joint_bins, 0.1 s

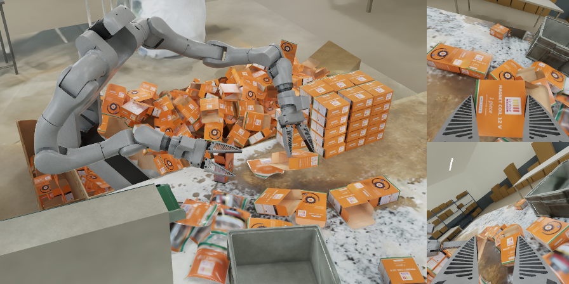R joints -82 -27 -25 -141 45 1 -35, 486 -91 202, 97 14 -19, 0 -81 -59, 81. L joints 3 39 33 -85 -44 68 -28, 680 120 154, 43 -54 -73, -60 -77 21, 106. Camera 908 -1462 1270, -28 78 -56, 94 34 0

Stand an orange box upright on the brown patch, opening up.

128 128 128 128 128 128 128 173 133 127 123 123 104 129 147 219
